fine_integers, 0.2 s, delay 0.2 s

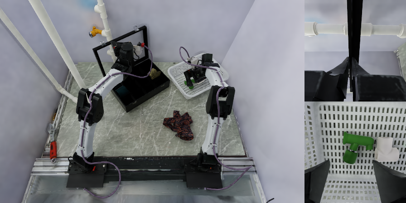R 522 -312 72, 45 28 -85, 53 -85 0, 86. L 604 178 317, 93 35 -5, -5 -2 -100, 6. Camera -156 -20 969, 50 -2 -86, -1 -100 2
52221,-31235,7195,-27695,-7894,-8015,8640,60377,17812,31672,-14010,9664,-9202,591

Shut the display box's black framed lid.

50513,-31266,14697,-27672,-7907,-8145,8712,56522,15284,31578,-12903,8843,-9580,0
